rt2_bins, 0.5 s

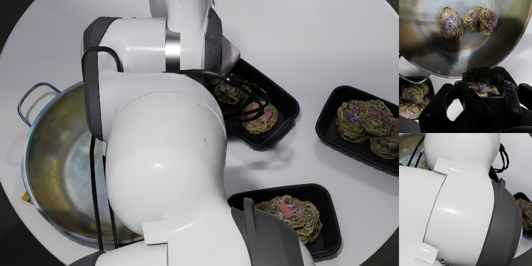R 635 -295 152, 0 -1 -100, 90 -44 0, 57. Camera 141 -13 1105, 40 -25 -88, -53 -85 0

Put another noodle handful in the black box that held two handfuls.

0 114 75 122 129 128 122 207
